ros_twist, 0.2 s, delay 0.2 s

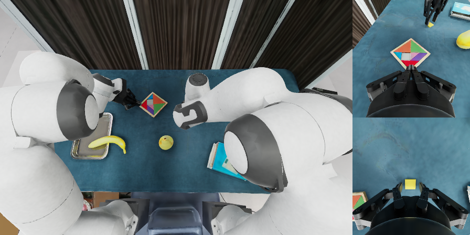R 493 -74 26, 0 0 -100, -68 -73 0, 52. L 554 224 44, 9 -62 -78, -99 -17 1, 1. Camera 104 -11 869, 41 2 -91, 4 -100 -1

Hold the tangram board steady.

right_twist: {linear: {x: 0.001, y: -0.001, z: 0.002}, angular: {x: 0.00, y: 0.00, z: 0.00}}
right_gripper: {position: 0.052}
left_twist: {linear: {x: 0.002, y: 0.000, z: -0.022}, angular: {x: 0.00, y: 0.00, z: 0.00}}
left_gripper: {position: 0.000}
